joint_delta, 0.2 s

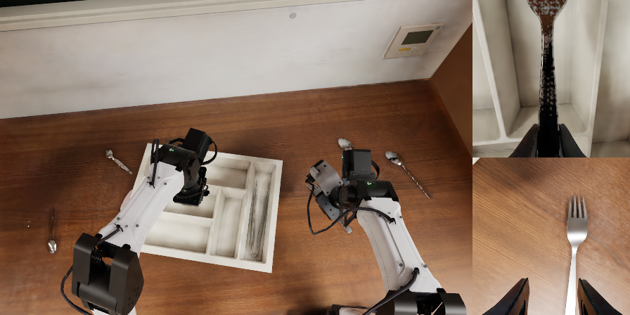R joints -8 83 58 -47 -7 -39, 310 -272 114, 30 8 -95, 50 -86 9, 35. L joints -26 114 96 -67 -2 -100, 365 81 112, 8 -1 -100, 96 -27 8, 14. Camera 59 -16 917, 45 -3 -89, -10 -99 -2

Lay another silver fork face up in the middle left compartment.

R492536521489549531501 L483530524496408470486
